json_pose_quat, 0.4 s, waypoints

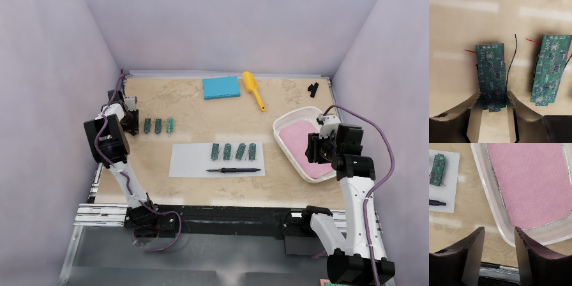R 229 -296 212, 68 13 -72, 19 -98 0, 39. L 407 456 18, 35 5 -94, 11 -99 -1, 29. Camera -163 24 977, 47 4 -88, 5 -100 -2
{"right": {"position": [0.229, -0.296, 0.212], "rotation": [0.036, -0.924, -0.087, -0.371], "gripper": 0.039}, "left": {"position": [0.407, 0.456, 0.018], "rotation": [0.016, -0.982, -0.055, -0.179], "gripper": 0.029}}

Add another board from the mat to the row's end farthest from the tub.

{"right": {"rotation": [0.039, -0.922, -0.093, -0.373], "gripper": 0.040}, "left": {"position": [0.418, 0.456, 0.026], "rotation": [0.017, -0.976, -0.049, -0.211], "gripper": 0.014}}
